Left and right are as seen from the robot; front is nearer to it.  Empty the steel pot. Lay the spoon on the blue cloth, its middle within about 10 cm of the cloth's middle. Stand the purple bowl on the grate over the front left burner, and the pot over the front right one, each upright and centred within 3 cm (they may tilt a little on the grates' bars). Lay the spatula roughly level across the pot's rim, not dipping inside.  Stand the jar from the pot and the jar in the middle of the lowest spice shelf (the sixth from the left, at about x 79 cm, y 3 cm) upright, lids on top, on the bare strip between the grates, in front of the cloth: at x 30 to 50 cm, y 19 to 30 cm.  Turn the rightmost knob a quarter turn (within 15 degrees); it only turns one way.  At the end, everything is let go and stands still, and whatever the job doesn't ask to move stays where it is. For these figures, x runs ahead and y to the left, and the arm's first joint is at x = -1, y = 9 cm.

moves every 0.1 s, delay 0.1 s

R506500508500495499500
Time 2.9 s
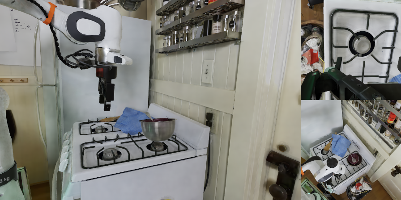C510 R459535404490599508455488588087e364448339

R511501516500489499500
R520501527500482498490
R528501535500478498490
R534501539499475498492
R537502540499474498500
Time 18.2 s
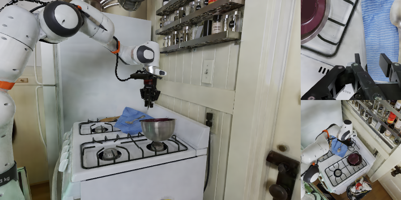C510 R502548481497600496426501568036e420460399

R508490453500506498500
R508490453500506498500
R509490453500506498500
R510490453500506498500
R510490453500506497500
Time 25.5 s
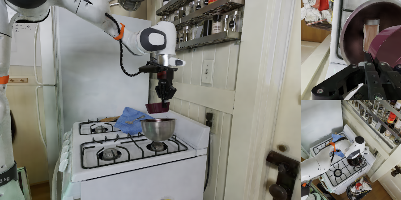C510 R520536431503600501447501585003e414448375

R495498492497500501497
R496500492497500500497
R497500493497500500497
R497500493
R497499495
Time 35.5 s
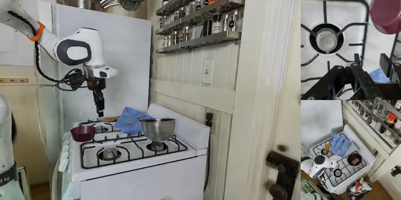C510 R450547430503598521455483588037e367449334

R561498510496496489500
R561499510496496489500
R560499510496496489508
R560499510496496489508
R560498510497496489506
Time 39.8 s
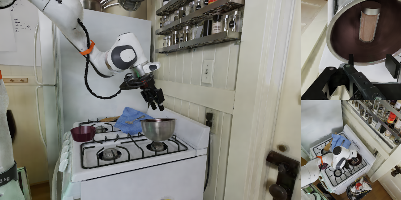C510 R515541436543589513445514583054e398443364

R498500499
R498501499
R498501498
R500512500
R503523501
R507535504501500499500
R512544507
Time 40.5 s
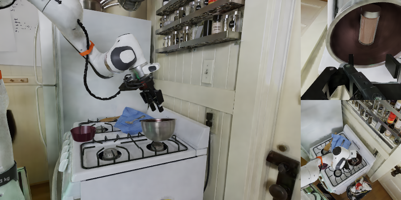C510 R514544435543590513445514583054e398443364

R515550508
R517551509502500498500
R518548508
R518545508
R517538507
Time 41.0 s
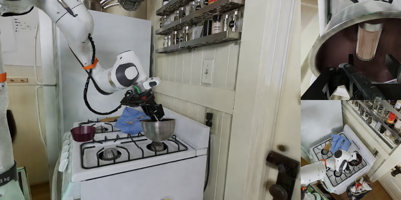C510 R516560437544589513445515582054e407445370

R517532507502501498500
R517524508
R516519508
R513512508
R512507508
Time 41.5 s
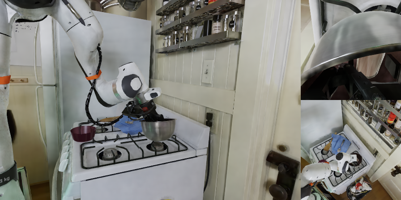C510 R518570437545588514446515583054e415448375

R510504507
R510502507
R509502506501500499460
R509503506501500499460
R508503505501500500460
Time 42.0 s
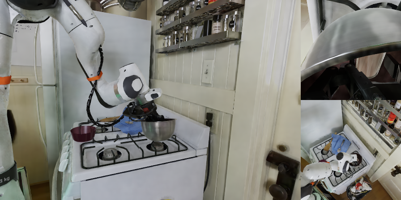C510 R519570438545588514446515583047e416449375

R506504504501500500460
R503504502501500500460
R501504500500500501460
R500503498500500501460
R499503498
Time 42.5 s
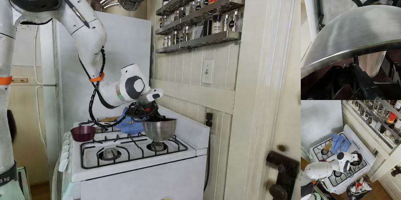C510 R521570440546587515446514583041e417449376

R499503498
R499503498
R499503498
R499495498
R499488498
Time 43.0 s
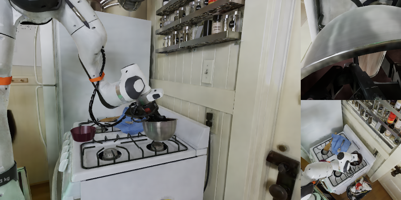C510 R521570440546588515447513584041e417449376

R499473498
R498459498
R498439498
R496423497
R494412496
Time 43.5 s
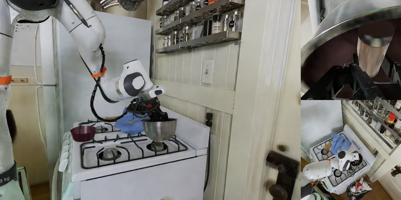C510 R522564440544588516446512584041e415448375

R492430495
R490429494
R490451494
R491465495
R492477497
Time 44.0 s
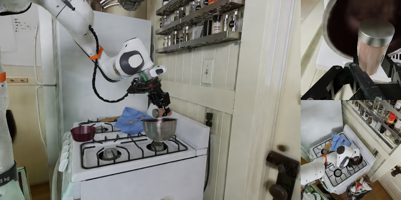C510 R523544440545588515447513584041e405444369

R492484497
R493486498
R494486498
R495488498
R496493499
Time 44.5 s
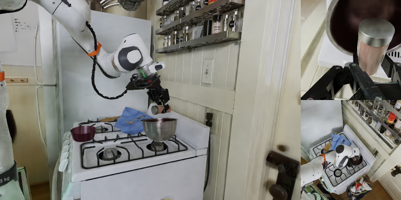C510 R522540440545588515446514583041e402444367

R498498499
R498502500
R499504500
R499504500
R500503501
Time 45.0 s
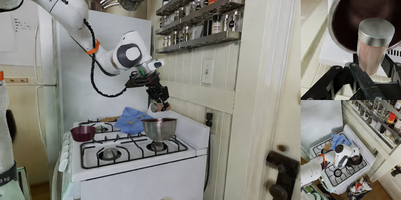C510 R521538439545588515446514583041e401443366

R500502501
hold
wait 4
R493500503503505505490
R485501505505510511490
R477501506506515516490
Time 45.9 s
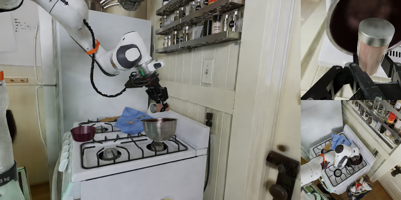C510 R519539440543589515447511584041e401443366

R473498507506517518490
R472495508506519519490
R471494508506520520490
R470494508506520521490
R471495508506520521490
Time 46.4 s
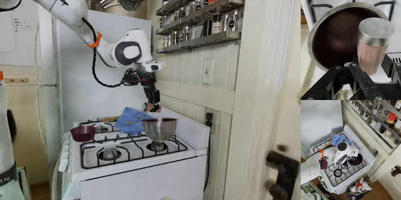C510 R509541442525595517465493593041e400443366

R471495508506520521490
R471496507506520521490
R471498507506520521490
R471499507505520521490
R471500507505520521490
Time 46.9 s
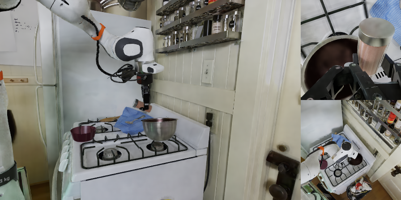C510 R498541446504597523490478597041e400443366

R471501507505521521490
R472502507505521521490
R471504507505521522490
R470507506505520522490
R470510506505520522490
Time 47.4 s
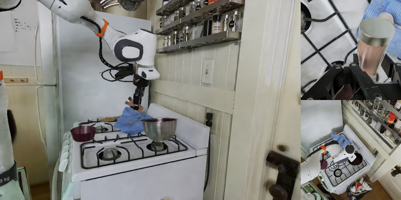C510 R488542449488594532517471594041e400443366

R469513505505520523490
R469514505505520523490
R469515505505520523490
R469515505505520523490
R468514506505520523490
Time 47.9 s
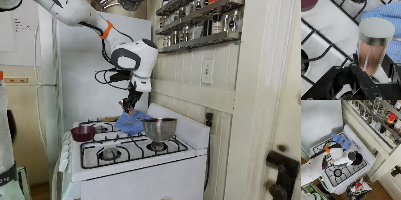C510 R477547452472584546548470583041e401443366

R467514506505520523490
R467513506505519523490
R467513505505519524490
R467513505505519524490
R467514506506519524490
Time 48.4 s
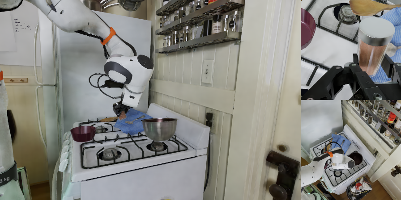C510 R466553455464571561572479566041e401443366

R468519506506519524490
R468523507506519524490
R473531505504515520490
R479534504503511516490
R487527503502507511490
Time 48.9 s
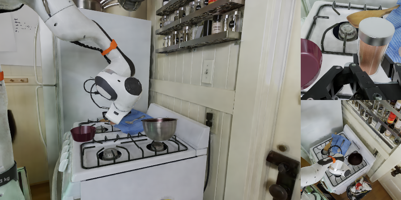C510 R457561458464557574588494548041e402443367

R493525502501504507490
R497522502501502504490
R499520501
R499515501
R500513501
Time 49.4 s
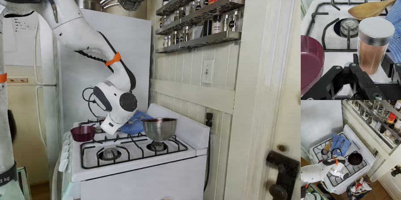C510 R453570458464552577591500542041e408445371

R501511502
R501510503
R502510503
R502508503
R502508504
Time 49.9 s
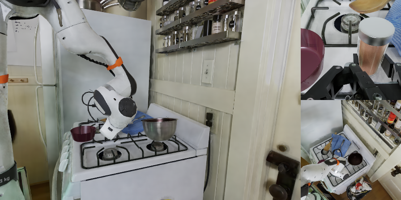C510 R453575457464552577591501542041e411446374

R503509504
R502508503
R502508502
R501508502
R501507502
